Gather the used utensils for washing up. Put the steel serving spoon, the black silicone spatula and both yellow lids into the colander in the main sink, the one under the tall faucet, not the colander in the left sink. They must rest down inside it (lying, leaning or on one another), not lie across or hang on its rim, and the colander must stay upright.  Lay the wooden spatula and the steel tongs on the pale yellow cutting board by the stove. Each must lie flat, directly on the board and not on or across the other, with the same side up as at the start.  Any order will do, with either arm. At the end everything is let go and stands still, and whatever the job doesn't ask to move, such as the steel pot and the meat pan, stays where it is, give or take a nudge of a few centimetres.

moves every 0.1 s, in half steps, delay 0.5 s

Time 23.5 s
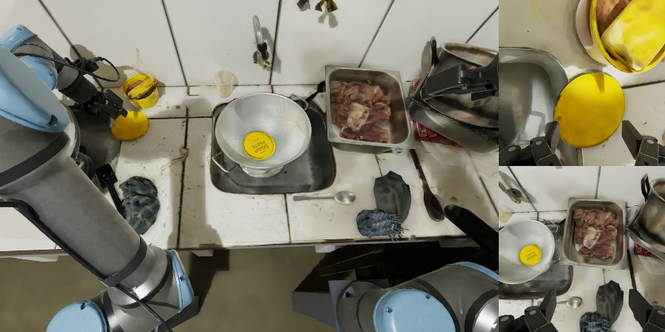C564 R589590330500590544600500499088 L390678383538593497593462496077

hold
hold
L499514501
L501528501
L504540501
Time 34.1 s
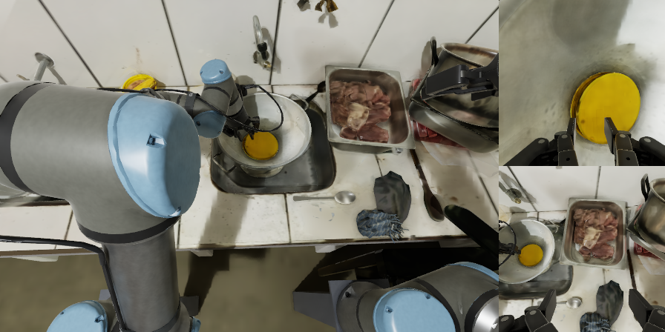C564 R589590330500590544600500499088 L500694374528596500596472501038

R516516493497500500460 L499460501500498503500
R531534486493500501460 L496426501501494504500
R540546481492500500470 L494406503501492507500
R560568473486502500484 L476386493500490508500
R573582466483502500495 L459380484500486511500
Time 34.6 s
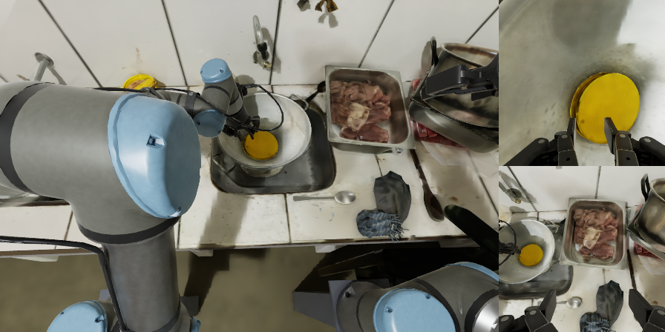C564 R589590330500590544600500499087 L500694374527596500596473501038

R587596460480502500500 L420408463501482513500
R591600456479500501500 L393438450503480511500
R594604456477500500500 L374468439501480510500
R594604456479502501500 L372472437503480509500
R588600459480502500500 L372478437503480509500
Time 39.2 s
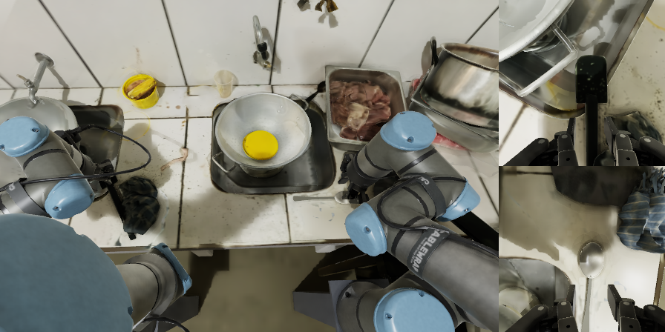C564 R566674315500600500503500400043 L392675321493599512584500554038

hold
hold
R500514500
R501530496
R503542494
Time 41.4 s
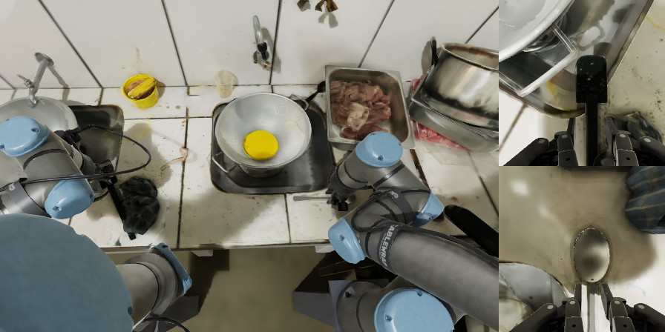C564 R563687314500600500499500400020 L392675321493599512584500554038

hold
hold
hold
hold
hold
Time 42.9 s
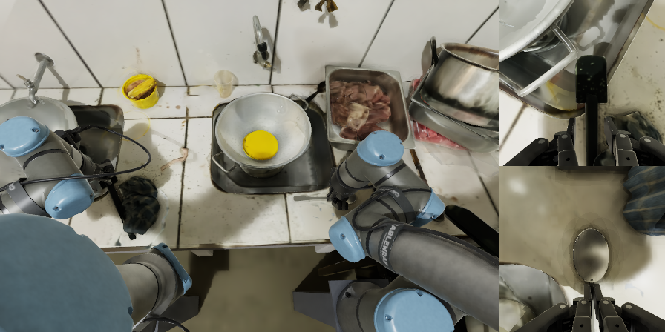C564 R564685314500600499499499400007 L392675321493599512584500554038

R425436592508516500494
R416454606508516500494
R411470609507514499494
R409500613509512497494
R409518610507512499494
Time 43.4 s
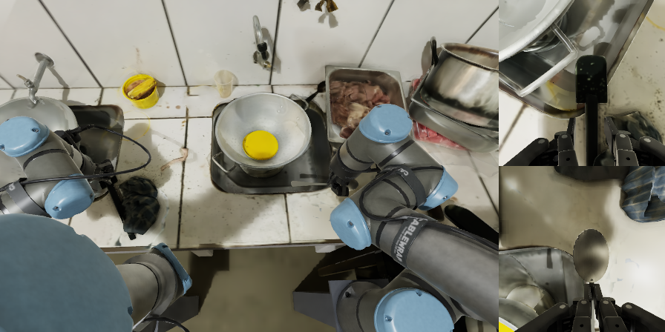C564 R558670320500600502495502400007 L392675321493599512584500554038

R411534609507512499494
R411536609506510500494
R418556602507510499494
R424574594506510500494
R445598567504506499494
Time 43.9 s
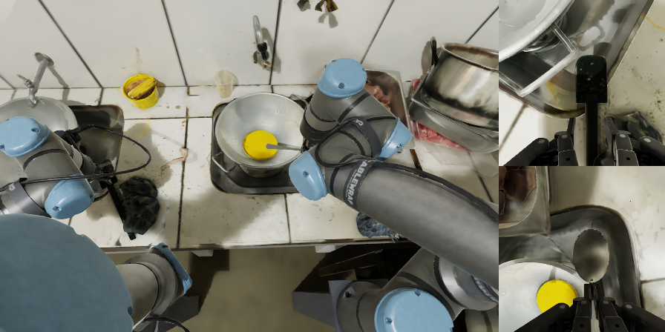C564 R537663347502600509483509402007 L392675321493599512584500554038

R460608547
R480600525
R484582518
R491552508
R494538506
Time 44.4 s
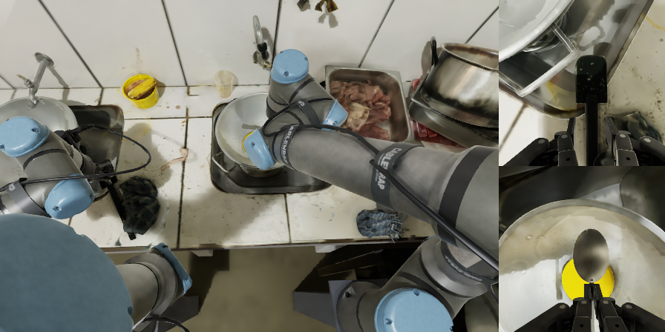C564 R521675368503599513476513404007 L392675321493599512584500554038

R497526503
R499528501
R500518500
R499508499
hold
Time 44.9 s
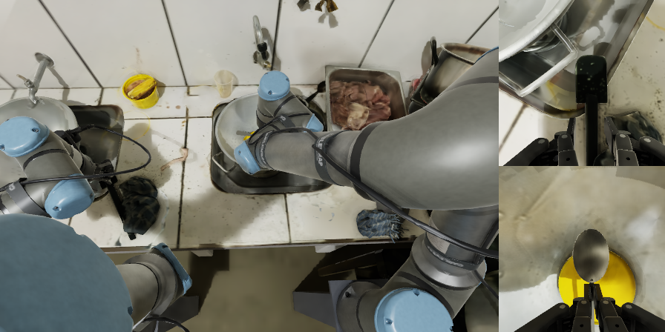C564 R517694373504599513475514404007 L392675321493599512584500554038

hold
R500500500500500500536
R500500500500500500536
R500500500500500500536
R500500500500500500524
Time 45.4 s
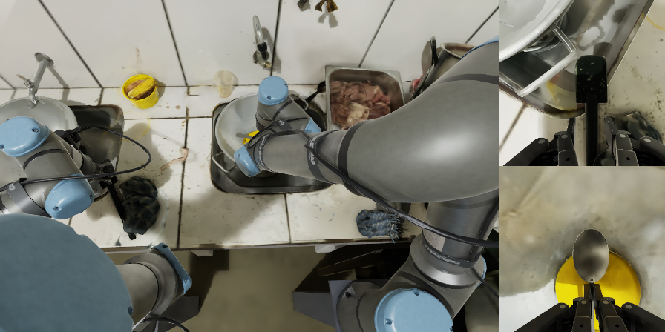C564 R517698373504599513475514404007 L392675321493599512584500554038

R500500500500500500513
hold
hold
hold
hold
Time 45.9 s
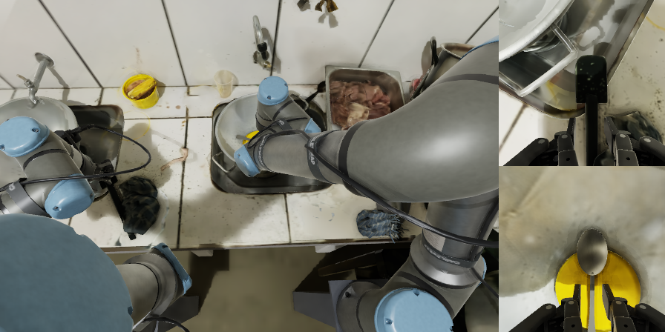C564 R517698373504599513475514404036 L392675321493599512584500554038

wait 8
R499478496 L499516501
R499456493 L496532504
R503426483 L496542504500498500500
R507414476 L497540503
R523398455 L497532500
R536390440 L499528501
R554386426 L499524501
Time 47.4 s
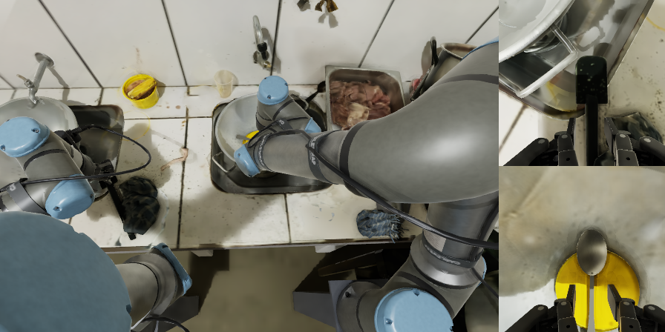C564 R517697373504599513475514404043 L392676321493599512584500554038

R559388426 L499524501
R583408428501478499494 L500516500
R602428429501456496494 L500508500
R627460436500436492494
R632478441500430489500
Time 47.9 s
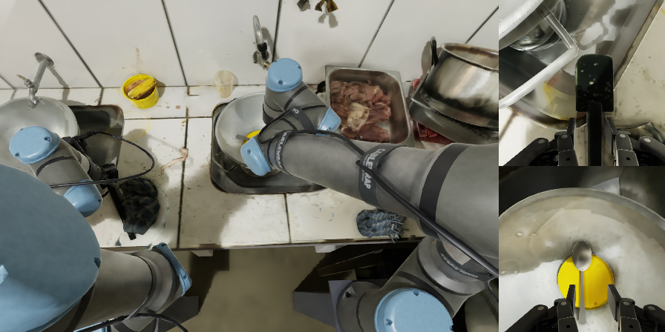C564 R522675364504599513475514404043 L391684322492599512584500555038

R639492446500426489500
R638494447502426490500
R639494446502426490500
R638494447502426487500
R639498448502424487500
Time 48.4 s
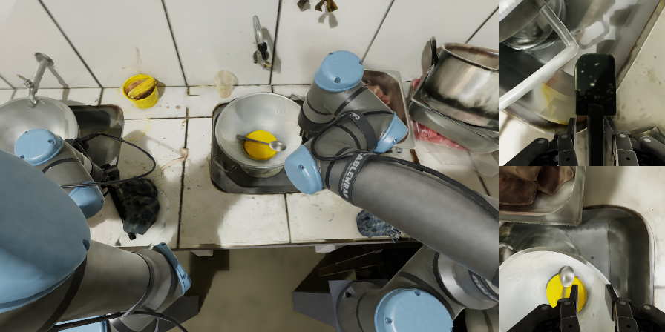C564 R544659347503599515504515401037 L391686322492599512584500555038

R641502453502424487500
R642512463502428490500
R643520470502434490500
R643536481500442492500
R642544488500448492500
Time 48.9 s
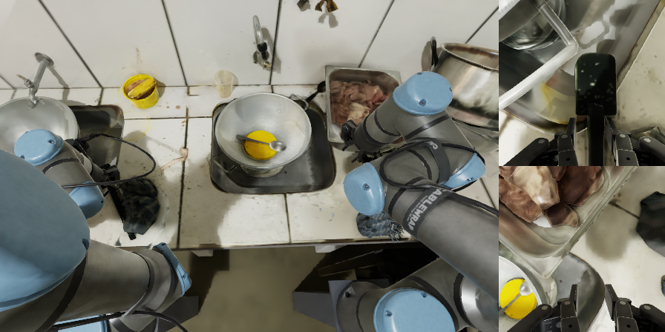C564 R575657335503598518560512421037 L391686322492599512584500555038

R640552498500452492500
R637552504502452493500
R623550506502458493500
R609544506500462494500
R579532504501474496500
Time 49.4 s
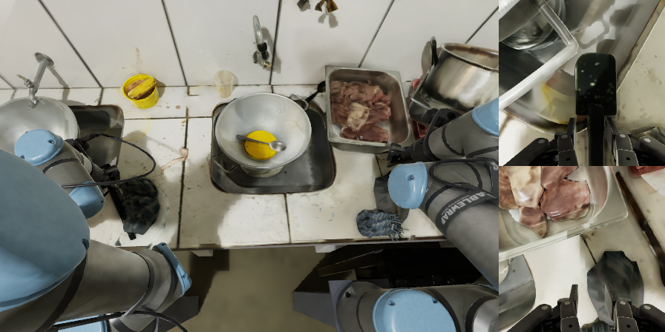C564 R608662328501598519593506463037 L391686322492599512584500555038

R559524504500480497500
R528510503501490499500
R513502504
hold
hold
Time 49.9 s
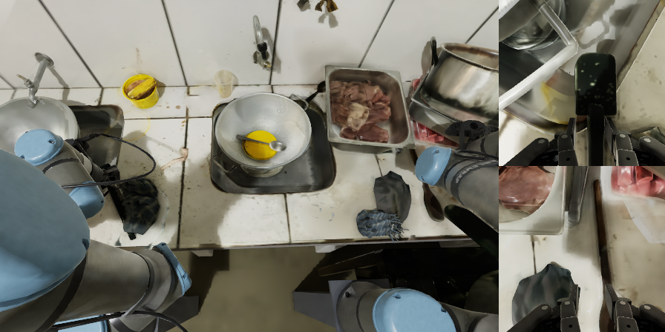C564 R636673328500598520600501496037 L391686322492599512584500555038

hold
L500500500500498500462
L500500500500498500462
L500500500500500500463
L500500500500500500478
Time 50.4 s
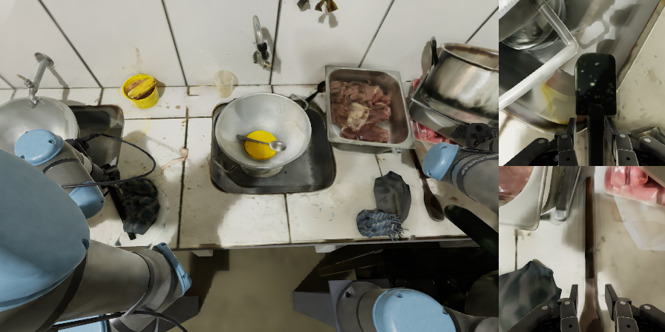C564 R641676328500598520600500503037 L391686322492599512584500555038

L500500500500500500479
L500500500500500500479
hold
hold
hold
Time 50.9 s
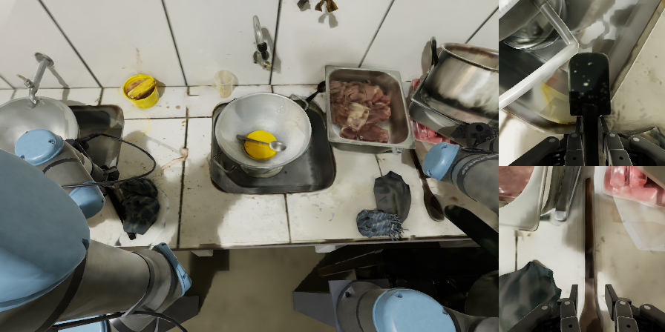C564 R642675328500598520600500503037 L391687322492599512584500555021

hold
hold
hold
hold
hold
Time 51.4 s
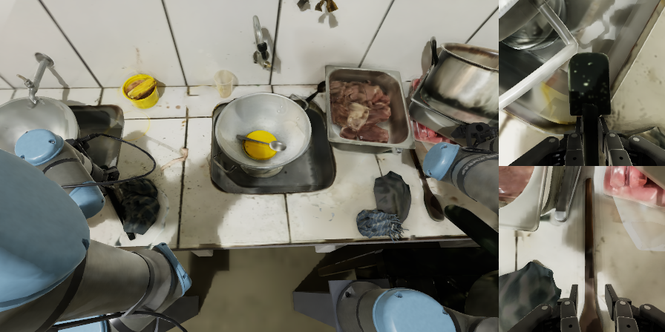C564 R642675328500598520600500503037 L391687322492599512584500555021

L496498499500508500490
L492494500500516500490
L487492501500522500490
L487490504500522500490
L486472508496520499490
L486452514494516497490
L491430522490516496490
L500424525487516496490
L535432533486532500490
L566446534489544505490
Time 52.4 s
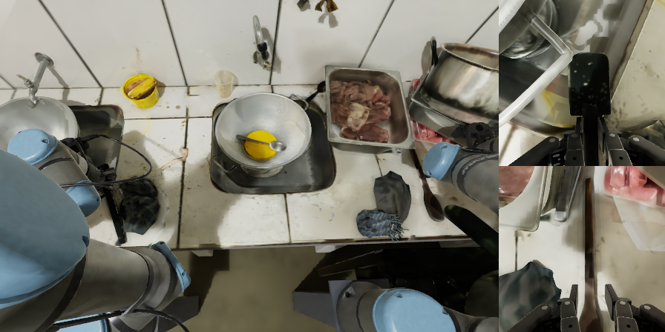C564 R642675329500598520600500503037 L390685322494599512590500543021

L605460540491558508490
L620462543490562510490
L631466546490564510490
L632468545490564510490
L632470545490564510490
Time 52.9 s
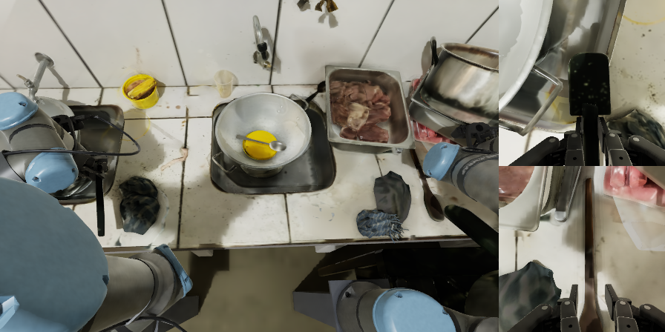C564 R642675329500598520600500503037 L392672328498600504596501527021

L632470545489566508490
L631474546487566510490
L634476546489564508490
L635488547490558510490
L635494547491552508490
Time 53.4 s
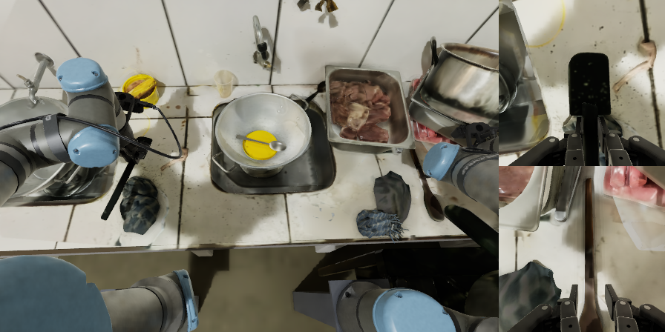C564 R642675329500598520600500503037 L420664337491600498597508477021

L632508547493540507490
L634514549494532503490
L631526549494524503490
L631532549494524503490
L631536549494522503490
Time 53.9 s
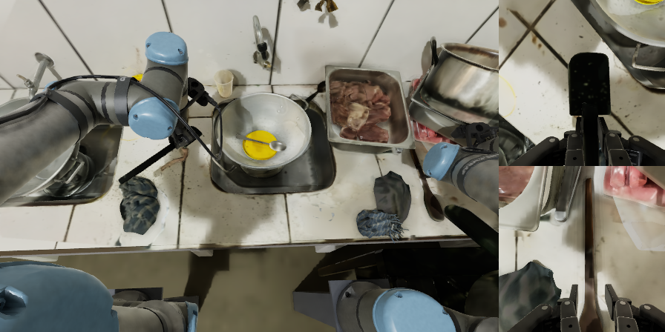C564 R642675329500598520600500503037 L450659348482598496573510433021

L631536549494524503490
L629542547494524503490
L627546547494524503490
L604566547496516501490
L584582547499508501490
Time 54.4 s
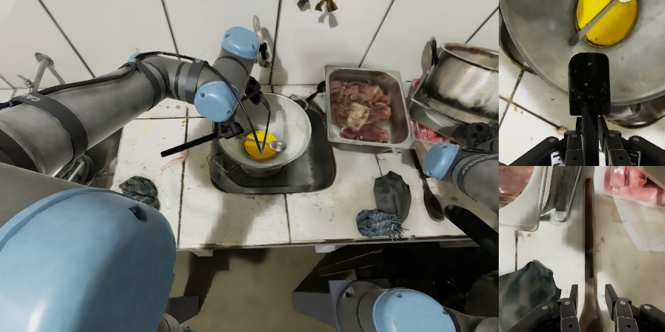C564 R642675329500598520600500503037 L481664359478598496555509417021

L553582538
L539568532
L520548517
L513536510
L506526503
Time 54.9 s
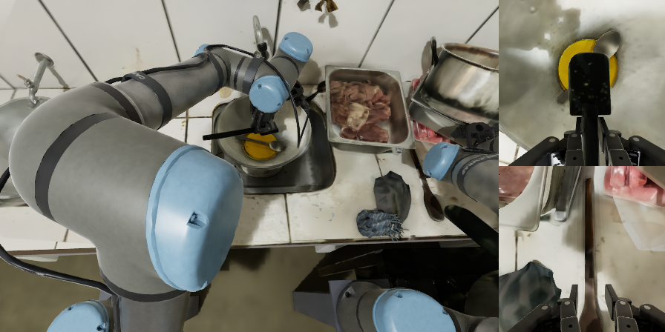C564 R642675329500598520600500503037 L508676370476597496540506409021

L503526503
L501516501
L500508500
hold
hold
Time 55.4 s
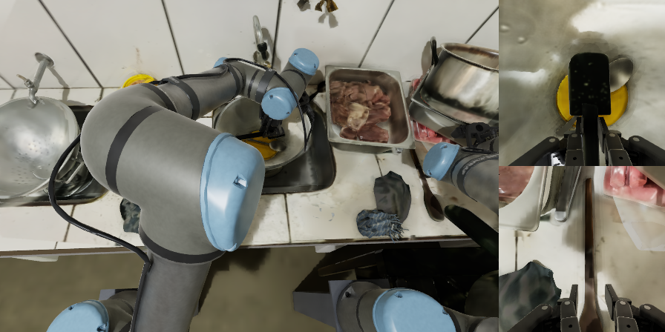C564 R642675329500598520600500503037 L514689375476597496540506409021

L500502500500500500518
L500502500500500500518
L500500500500500500518
L500500500500500500511
hold
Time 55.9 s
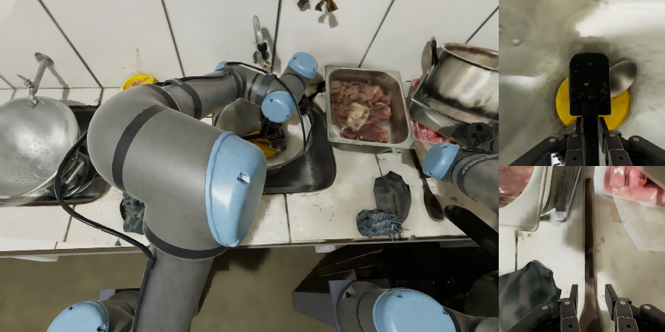C564 R642675329500598520600500503037 L515691375476597496540506409021

hold
hold
hold
hold
hold
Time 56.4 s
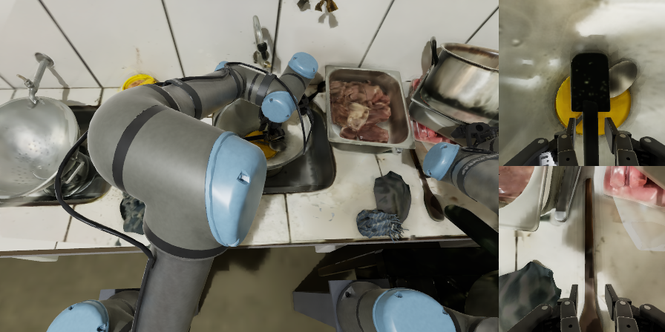C564 R642675329500598520600500503037 L515691375476597496540506409039

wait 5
R499516501 L506480500
R499532504 L511458500
R499542504 L507428493499498496500
R499540504 L499410487502496493500
R499532504 L467402463506490486500
R499528504 L440402444507486482500
R499524504 L418402429509482478500
R497526503 L416402431510482476500
R496518501 L403410432512474480500
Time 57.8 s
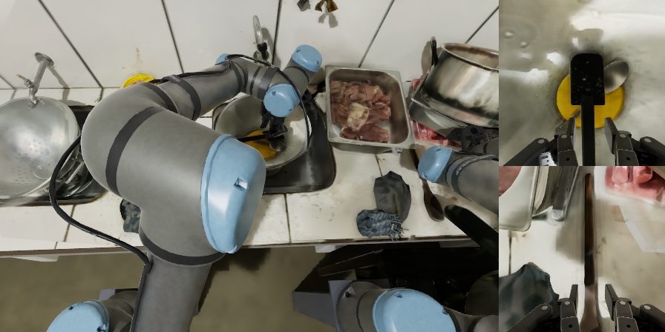C564 R642680329500598521600500503037 L516684374477597495541505409039

R497508500 L398416438512468483500
L388426442512462486500
L384430443513462485500
L378434443512462486500
L379436444512462486500
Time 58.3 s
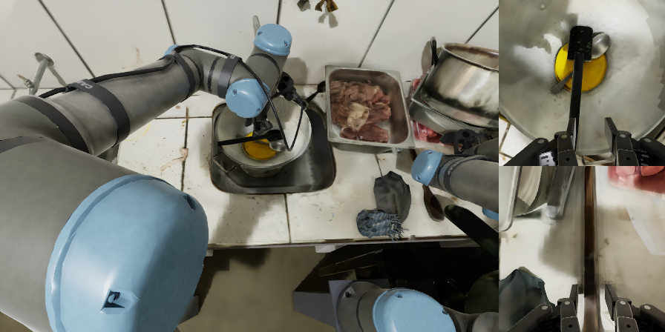C564 R642686331500598521600500503037 L501662361492600500552504415039

L382436444513462487500
L383438446513462487500
L400446452509468489500
L414456460507474490500
L442470472504482493500
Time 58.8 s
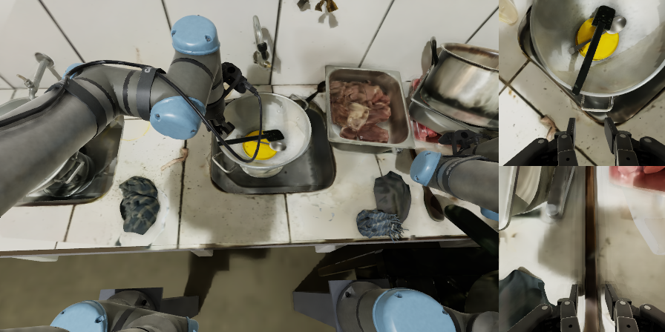C564 R642686330500598520600500503037 L475646347503600508574503433039

L458478480504486496500
L480488491501494499500
L490494496
hold
hold
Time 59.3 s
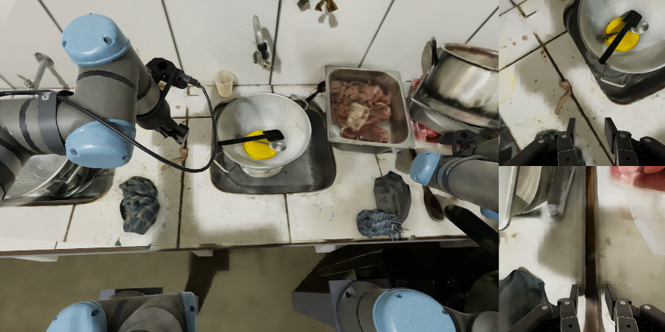C564 R642686330500598520600500503037 L452635336509598517589500455039

hold
R500502500500500500464
R500502500500500500464
R500500500500500500464
R500500500500500500479
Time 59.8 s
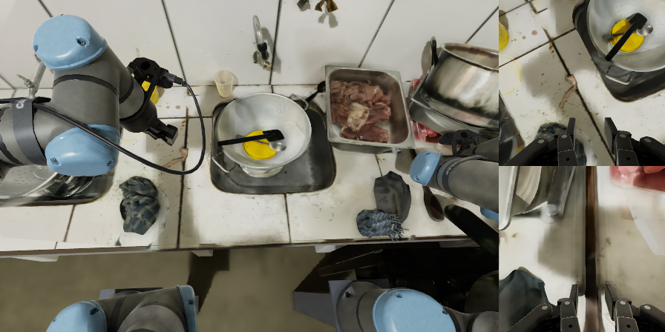C564 R641686330500598520600500503037 L448633334509598518591499458039

R500500500500500500482
R500500500500500500482
R500500500500500500482
hold
hold
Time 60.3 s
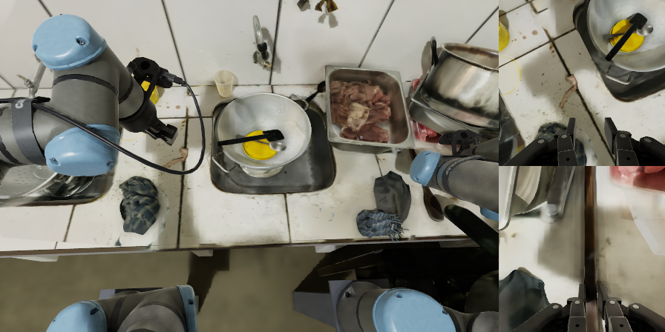C564 R642686330500598520600500503019 L448632334509598518591500458039

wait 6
R500486489
R502472476
R502448467
R503436466
R537436461501490501490
R574448456501478501490
R615466452501466501490
R630476450500462500490
R641484450500460500490
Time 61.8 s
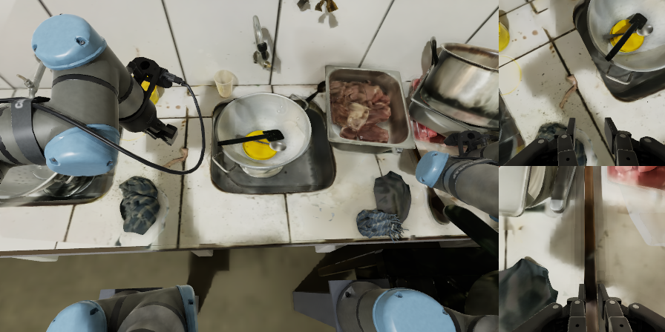C564 R641679325500598520600500503019 L448632334509598518591500458039

R639484451500458500490
R642488457500458500490
R643490461500460500490
R648492471501470499490
R647494477503480500490
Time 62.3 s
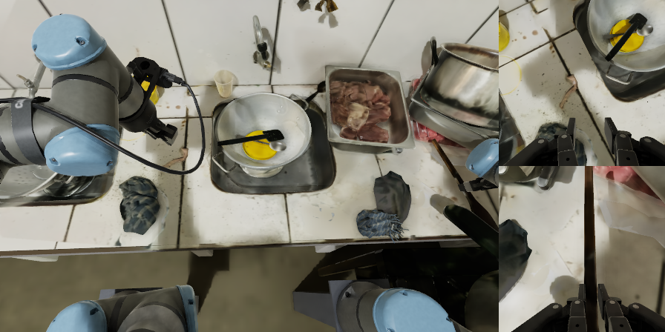C564 R665671314494598519596500528019 L448632334509598518591500458039

R647498485500486500490
R650500491500486500490
R651500495500488500490
R653502497500488500490
R651502498500490500490
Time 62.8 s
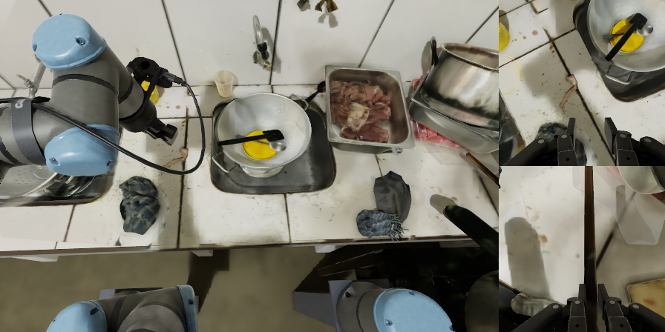C564 R695669307489598517586500552019 L448632334509598518591500458039

R651502498500488500490
R653502497500490500490
R653502497500488500490
R644516499500490500490
R639530499500492500490
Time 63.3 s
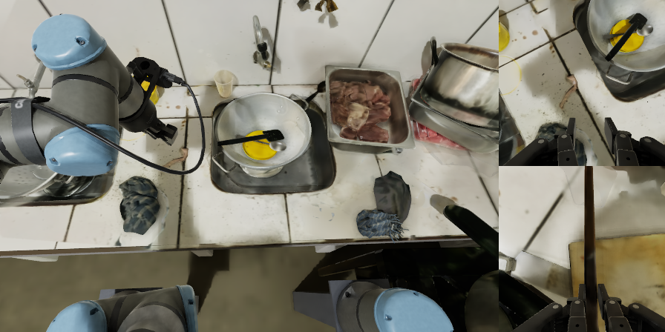C564 R729669306487598516580500561019 L448632334509598518591500458039

R607544502
R583548500
R547544499
R531534498
R510530496
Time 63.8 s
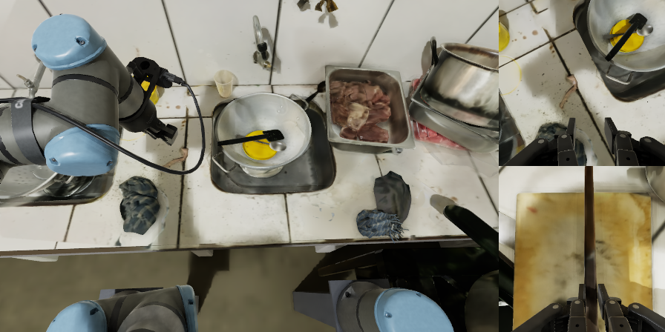C564 R763670306486598515574500567019 L448632334509598518591500458039

R506528497
R503518497
R500510497
hold
hold
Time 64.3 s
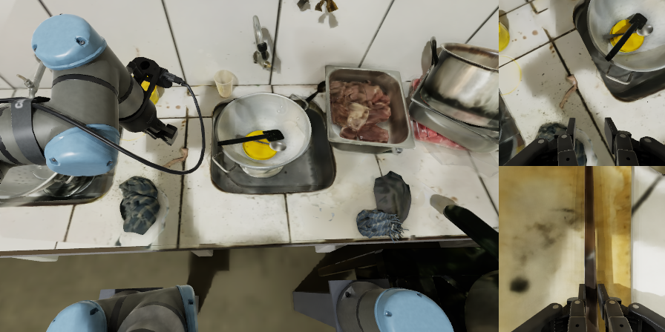C564 R777680307486598515573500568019 L448632334509598518591500458039

R503498497
R503498497
R501498499
hold
hold
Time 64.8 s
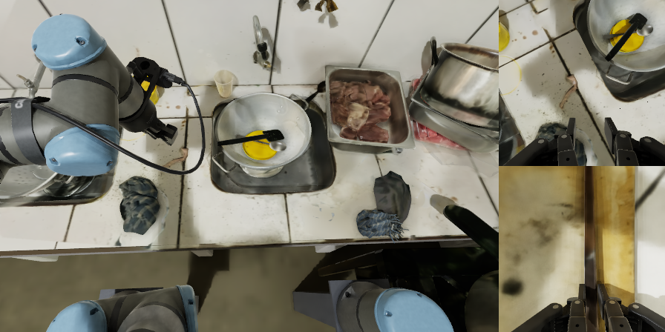C564 R777683306486598515573500568019 L448632334509598518591500458039

hold
hold
R500498500500502500518
R500498500500502500518
R500498500500500500518
R500500500500500500511
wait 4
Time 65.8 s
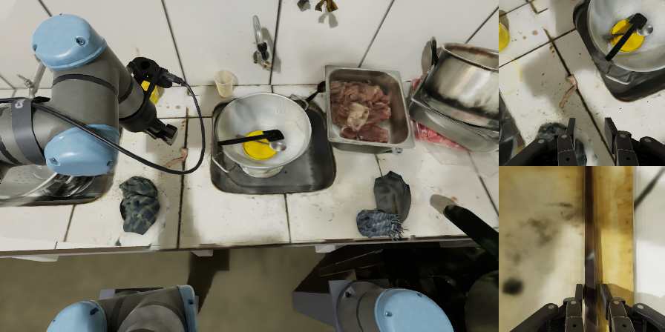C564 R778683306486598515574500568031 L448632334509598518591500458039

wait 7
R499480501
R496458504
R486430508
R476418510
R435434507501496499464
R401458501499492499464
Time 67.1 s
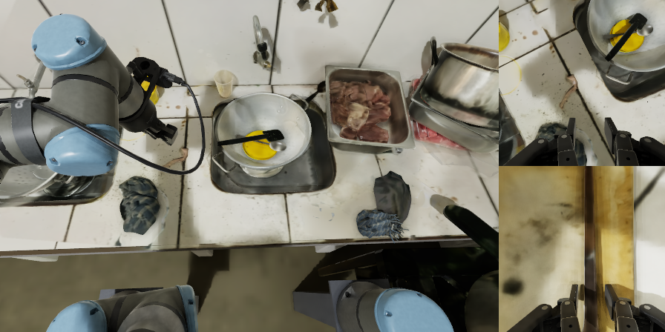C564 R777682306486598515574500567036 L448632334509598518591500458039

R367478498499490499464
R361480498497492497479
R353486495497492497493
R354484496497492497500
R354484496497492497500
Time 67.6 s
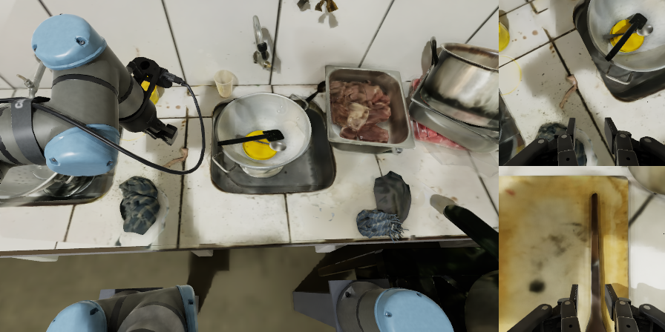C564 R770669307486598515573500568029 L448632334509598518591500458039

R354484496499492496500
R354488502497492497500
R356488506497492497500
R357490519501492501500
R357492527507490504500
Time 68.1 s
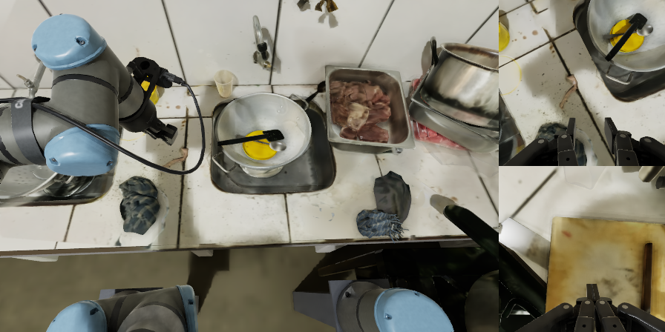C564 R735665305487598512568500573001 L448632334509598518591500458039

R359496544517488512500
R361498554522488517500
R365502567528486520500
R369502574527486522500
R371504577528486520500
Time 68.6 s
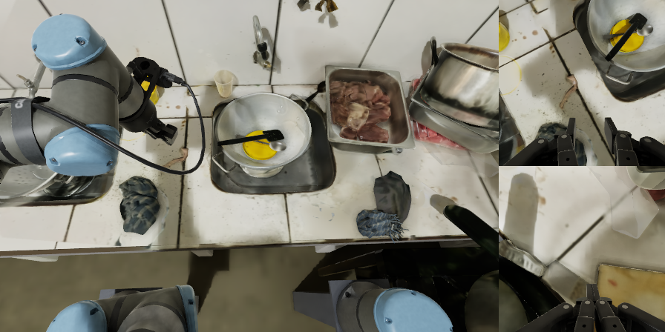C564 R705663307488599510564500577001 L448632334509598518591500458039

R373504579527486522500
R371504577527486522500
R371504580525486520500
R377510583525488520500
R383518586525486520500
